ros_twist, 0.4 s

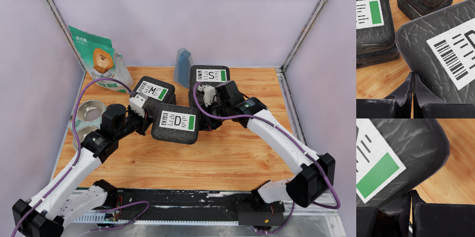R 247 -65 206, 24 65 -72, 66 -66 -37, 0. L 265 125 231, 71 -59 -39, -61 -79 9, 0. Camera -156 6 947, 51 2 -86, 2 -100 -1

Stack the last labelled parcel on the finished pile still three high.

right_twist: {linear: {x: 0.085, y: 0.088, z: 0.033}, angular: {x: 0.04, y: -0.01, z: -0.20}}
right_gripper: {position: 0.000}
left_twist: {linear: {x: 0.104, y: 0.079, z: 0.016}, angular: {x: -0.01, y: 0.04, z: -0.20}}
left_gripper: {position: 0.000}
